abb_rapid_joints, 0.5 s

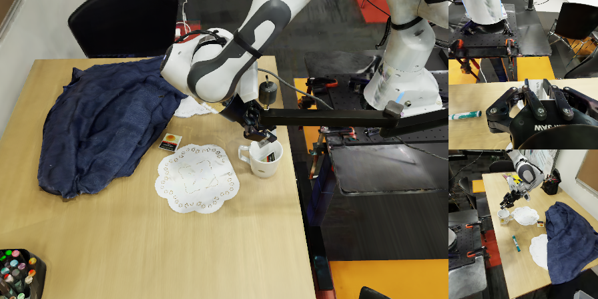R joints 38 38 -27 -110 29 93 -4, 376 156 161, -75 11 -66, 10 99 6, 38. Camera 543 844 951, -4 -63 -78, -100 6 0
MoveAbsJ [37.9,37.9,-27.2,-110.2,29.1,92.9,-3.6], vmax, fine, tool0;
g_MoveTo 37.5;

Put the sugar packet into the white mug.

MoveAbsJ [37.7,43.7,-26.8,-107.7,31.7,93.9,-0.6], vmax, fine, tool0;
g_MoveTo 0.3;
